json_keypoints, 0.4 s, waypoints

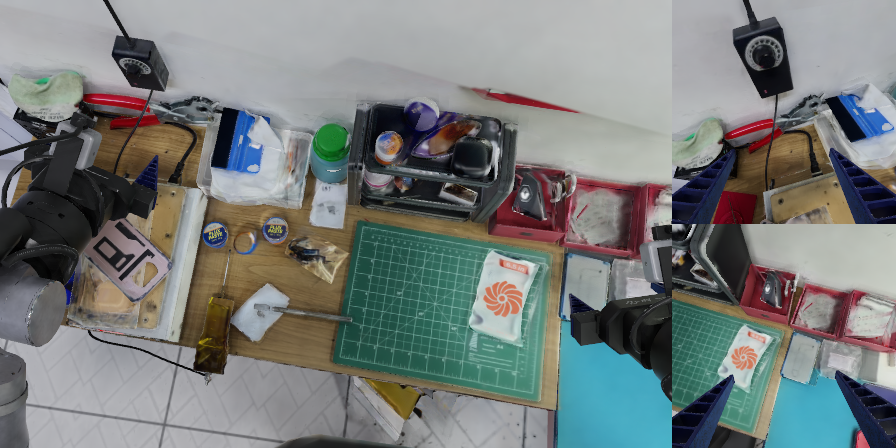R 342 -318 186, 55 15 -82, 27 -96 0, 103. L 453 331 194, 86 -11 -51, -24 -95 -19, 95. Camera 168 9 961, 27 3 -96, 13 -99 0
{"right": {"points": [277.0, -336.3, 285.0, 325.6, -258.8, 185.8, 359.3, -377.5, 186.3]}, "left": {"points": [350.7, 344.7, 254.8, 439.6, 276.6, 183.2, 466.9, 385.7, 205.0]}}

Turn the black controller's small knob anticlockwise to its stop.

{"left": {"points": [357.8, 331.8, 254.6, 458.4, 287.6, 187.2, 479.1, 368.6, 230.9]}}
